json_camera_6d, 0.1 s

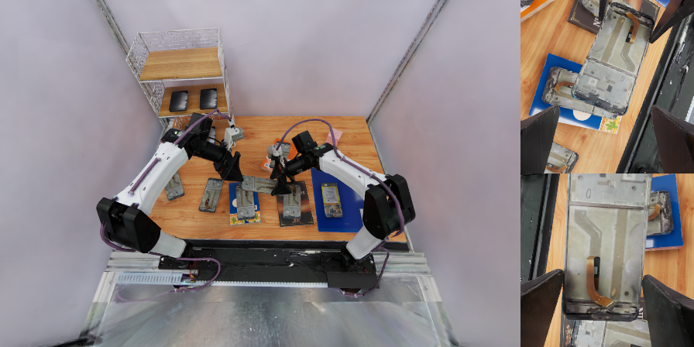R 49 41 796, -85 41 35, -4 -69 72, 76. L -82 -10 739, 78 26 57, 37 55 -75, 84. Camera 864, -1 -51 -86
{"right": {"position": [0.049, 0.041, 0.796], "rotation": [-0.533, -0.600, -0.596, -0.036, -0.688, 0.725], "gripper": 0.076}, "left": {"position": [-0.082, -0.010, 0.739], "rotation": [0.505, -0.797, -0.332, 0.371, 0.548, -0.750], "gripper": 0.084}}

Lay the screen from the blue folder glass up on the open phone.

{"right": {"position": [0.023, 0.028, 0.778], "rotation": [-0.478, -0.526, -0.703, -0.170, -0.730, 0.662], "gripper": 0.061}, "left": {"position": [-0.082, -0.010, 0.739], "rotation": [0.505, -0.797, -0.332, 0.371, 0.548, -0.750], "gripper": 0.084}}
